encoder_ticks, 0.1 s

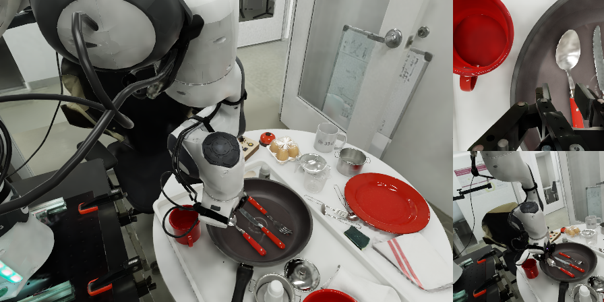R joints -35 52 31 -132 60 190 15, 450 -17 100, 15 25 -96, 99 -2 15, 33. Camera 213 -458 751, 37 68 -64, 88 -48 0
1651,2637,2405,543,2725,4208,2221,33

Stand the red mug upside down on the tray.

1371,2642,2449,443,2660,4041,2161,34
